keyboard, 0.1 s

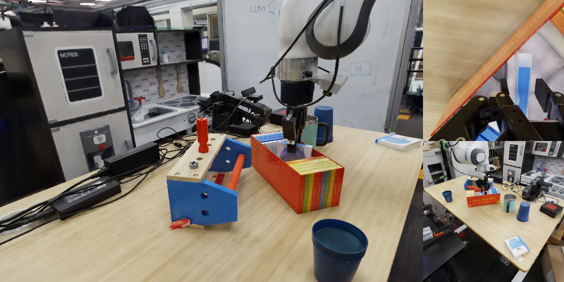R 200 262 623, 2 100 -2, -53 0 -85, 37. Camera 360, -2 36 93, 100 5 0

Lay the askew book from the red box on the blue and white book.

> x1
